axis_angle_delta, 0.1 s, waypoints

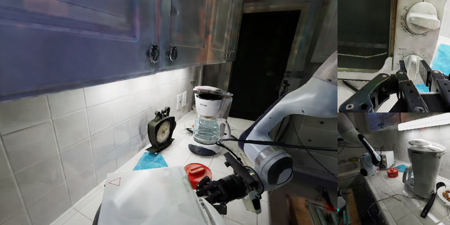R 524 157 75, 78 60 -19, 62 -78 7, 23. Camera 435 564 523, 38 -86 -34, -91 -41 3

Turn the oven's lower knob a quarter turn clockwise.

position: 0.6 0.1 -0.8; rotation: -0.80 0.03 -0.60 1.8; gripper: 2.3
